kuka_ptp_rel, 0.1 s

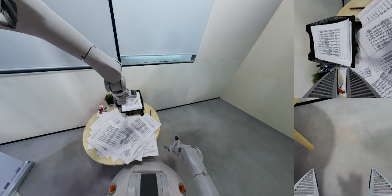R joints -67 1 1 -102 0 -55 0, 425 -227 -89, 49 0 -87, -2 -100 -1, 119. L joints -86 26 147 -122 -98 44 25, 586 199 329, 60 14 -79, -77 -17 -62, 19. Base. Camera 47 24 756, 82 -2 -58, -1 -100 2

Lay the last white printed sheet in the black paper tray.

END
